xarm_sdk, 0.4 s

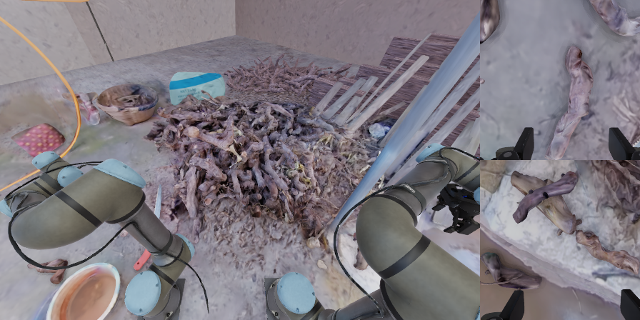R 205 -838 419, 0 0 -100, 97 -26 0, 87. L 386 657 271, 4 -6 -100, 81 -59 7, 71. Camera -114 -67 1073, 70 0 -71, 0 -100 0
right.set_servo_cartesian([205.4, -838.2, 418.7, 179.8, -0.2, 74.9])
right.set_gripper_position(848)
left.set_servo_cartesian([385.9, 657.0, 271.4, 176.0, 1.7, 54.0])
left.set_gripper_position(684)

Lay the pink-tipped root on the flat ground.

right.set_servo_cartesian([205.4, -838.2, 418.6, 179.8, -0.2, 74.9])
left.set_servo_cartesian([389.2, 611.7, 179.0, 173.8, 0.9, 44.4])
left.set_gripper_position(681)
